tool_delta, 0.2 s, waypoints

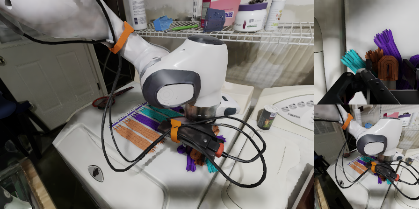R 89 416 314, 1 100 2, -79 0 61, 52. Camera 446, -5 57 82, 100 8 0

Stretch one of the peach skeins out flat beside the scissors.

R501504498500502503501
